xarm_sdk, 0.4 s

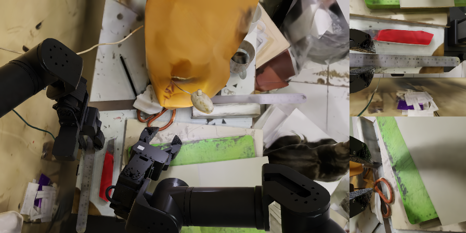R 411 -24 75, 60 -25 -76, 36 93 -2, 45. L 369 183 19, -36 1 -93, 2 100 0, 26. Camera 245 -57 1001, 23 1 -97, 6 -100 0
right.set_servo_cartesian([410.5, -24.4, 75.3, -178.6, 40.5, 159.7])
right.set_gripper_position(416)
left.set_servo_cartesian([369.2, 183.0, 19.0, 180.0, -20.9, 178.9])
left.set_gripper_position(237)

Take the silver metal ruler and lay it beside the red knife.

right.set_servo_cartesian([423.3, -22.3, 71.9, -179.3, 43.1, 157.0])
right.set_gripper_position(422)
left.set_servo_cartesian([369.7, 182.2, 15.4, 180.0, -20.9, 178.7])
left.set_gripper_position(0)
